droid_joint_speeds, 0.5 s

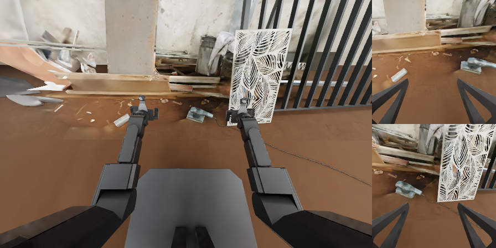R joints -5 9 0 -86 1 -1 33, 606 -283 431, 85 -12 -52, -3 -98 17, 99. L joints 7 -8 0 86 0 0 -35, 615 260 435, 85 7 -53, 0 -99 -13, 99. Torso joints 240. Base. Camera 219 25 941, 50 0 -87, 1 -100 0

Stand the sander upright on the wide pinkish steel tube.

[0.00, 0.00, 0.00, 0.00, 0.00, 0.00, 0.00, 0.01, 0.00, 0.00, 0.00, 0.00, 0.00, 0.00, 0.00, 0.01, 0.000, 0.046, 0.015, 0.000]
